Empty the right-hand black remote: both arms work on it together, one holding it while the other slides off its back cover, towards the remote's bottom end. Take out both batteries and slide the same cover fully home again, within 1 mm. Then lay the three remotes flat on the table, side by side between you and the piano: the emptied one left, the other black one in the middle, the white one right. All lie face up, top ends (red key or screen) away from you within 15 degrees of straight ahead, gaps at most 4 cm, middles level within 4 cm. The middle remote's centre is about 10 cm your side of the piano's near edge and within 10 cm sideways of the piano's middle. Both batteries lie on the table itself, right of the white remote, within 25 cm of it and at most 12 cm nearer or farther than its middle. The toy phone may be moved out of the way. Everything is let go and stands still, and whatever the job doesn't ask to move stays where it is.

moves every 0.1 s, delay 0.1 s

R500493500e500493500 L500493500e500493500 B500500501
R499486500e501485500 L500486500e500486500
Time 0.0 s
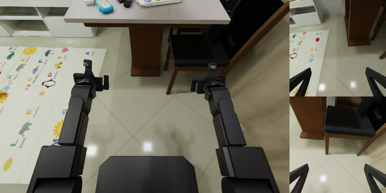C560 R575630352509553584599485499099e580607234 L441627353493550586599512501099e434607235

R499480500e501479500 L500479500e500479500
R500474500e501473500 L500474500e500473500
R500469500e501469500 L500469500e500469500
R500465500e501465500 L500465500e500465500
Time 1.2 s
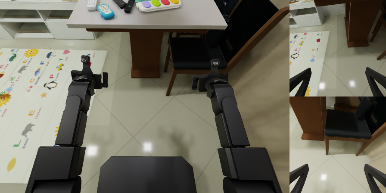C560 R578620348509555583599485499099e585602231 L444617349493552585599511502099e437603231

R500461504e494438499 L499462503e505438498
R500467504e493441499 L499468504e507441498
R500467502e492438498 L498468503e507437498
R500470502e492441498 L498470502e507440498
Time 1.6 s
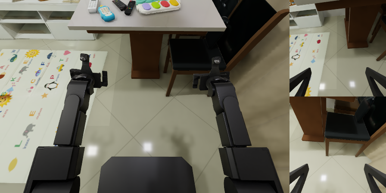C560 R575619349510554584599485498099e581604233 L441617351494551586599511501099e432604234

R500466502e492437498 L498466502e507436498
R501470502e492440498 L498470502e507439498
R500465502e492436498 L498466502e507435498
R501468502e492439498 L498469502e507438498
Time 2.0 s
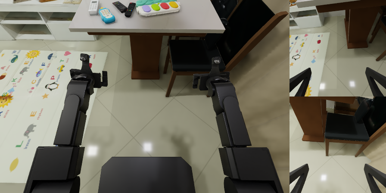C560 R578621350510554583599485498099e585605234 L445618352494551586599511501099e436606234

R500471503e492442498 L498472503e507441498
R501467502e492438498 L498468503e507437498
R501470502e492441498 L498471502e507440498
R501467502e492437498 L498466502e507436498
